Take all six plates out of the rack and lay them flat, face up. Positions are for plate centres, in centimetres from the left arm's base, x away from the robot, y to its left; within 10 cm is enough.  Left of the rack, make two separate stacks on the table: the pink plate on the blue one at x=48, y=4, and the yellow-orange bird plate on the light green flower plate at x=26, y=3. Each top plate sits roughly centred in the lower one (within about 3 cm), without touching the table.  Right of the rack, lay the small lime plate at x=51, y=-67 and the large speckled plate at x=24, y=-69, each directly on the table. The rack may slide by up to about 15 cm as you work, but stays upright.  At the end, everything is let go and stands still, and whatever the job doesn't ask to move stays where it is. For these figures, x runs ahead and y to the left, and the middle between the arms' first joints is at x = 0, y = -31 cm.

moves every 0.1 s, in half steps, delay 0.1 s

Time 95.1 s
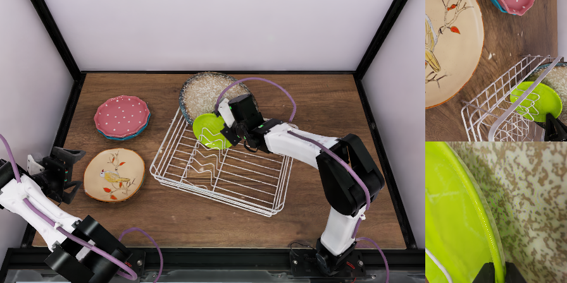C557 R507704395469569565569469565004 L407683344533563570526423558087

R516386530514504495497
R515352533513504498497
R518330534514504500497
R521358527513504501497
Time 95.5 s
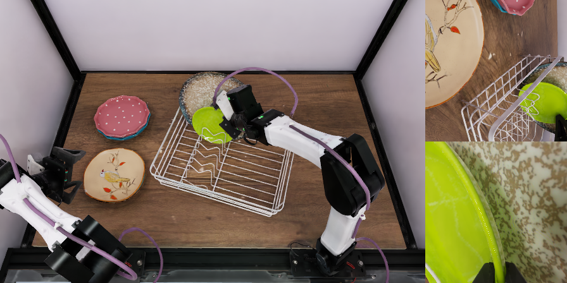C557 R506695398470570565567467566004 L407683344533563570526423558087

R531356510507508507497
R540358495501512512497
R553374471492514520497
R562380456490516531497
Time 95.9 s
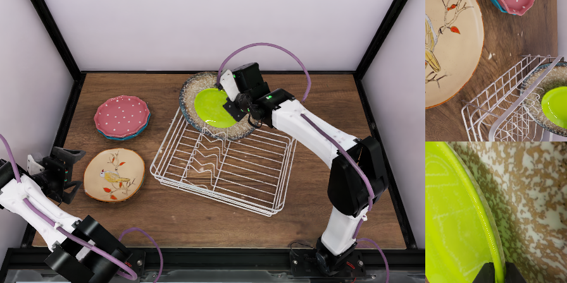C557 R510679402472568567570467564004 L407683344533563570526423558087

R562406446488516532497
R567426445485516535497
R567448445482516537497
R563466447480514535497
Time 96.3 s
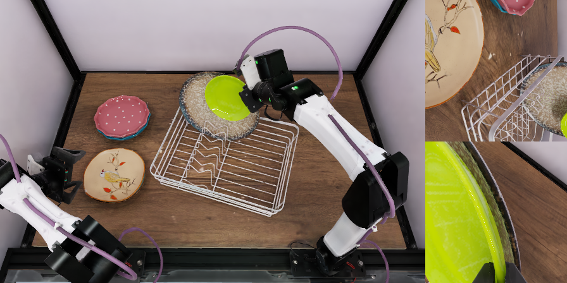C557 R520666397469567567578479558004 L407683344533563570526423558087

R572476449480516535497
R573476450482516537497
R563478454483514536497
R570480460482514537497
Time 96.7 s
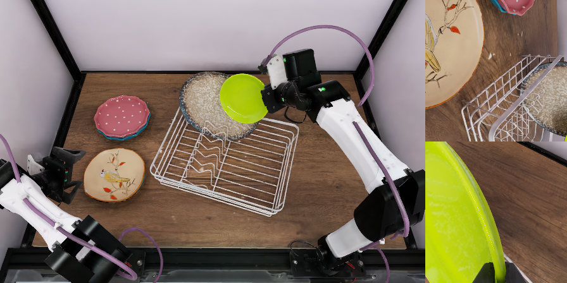C557 R533664393466569564586495551004 L407683344533563570526423558087

R568484461483514538497
R560490464483512536497
R562498467482514537497
R560500471482514537497
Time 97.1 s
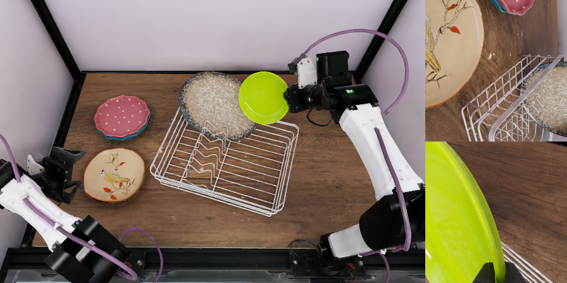C557 R547664390464569563591511540004 L407683344533563570526423558087

R552500477485512535497
R554510483483514536497
R551516490483514536497
R538514491485512535497
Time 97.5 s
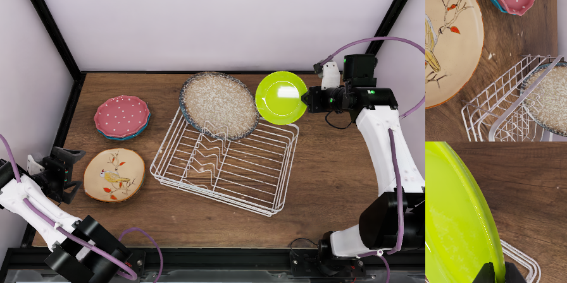C557 R559666390461569562592526529004 L407683344533563570526423558087

R537528501482514534497
R535546512480516535497
R530550516481514532497
R530554523481516532497
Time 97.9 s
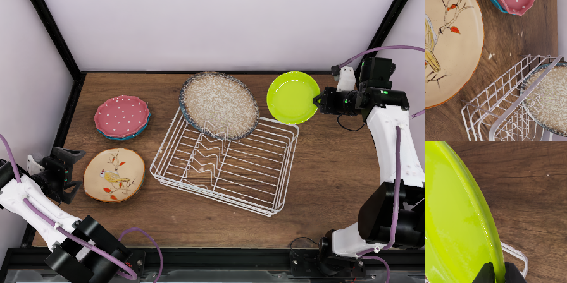C557 R568671390459569560590539516004 L407683344533563570526423558087

R531548532485518532497
R528542534489518530497
R530550537487520531497
R529554539487520531497
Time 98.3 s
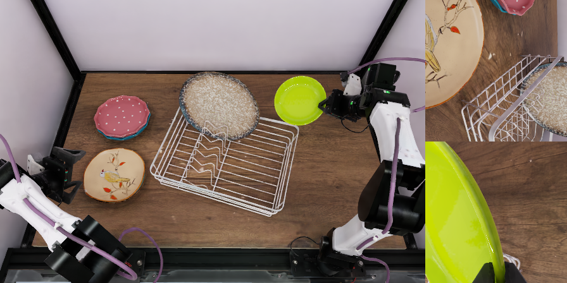C557 R575681395458570558587550501004 L407683344533563570526423558087

R527552540490520531497
R527556540490520531497
R526556542489520530497
R525554544489520530497
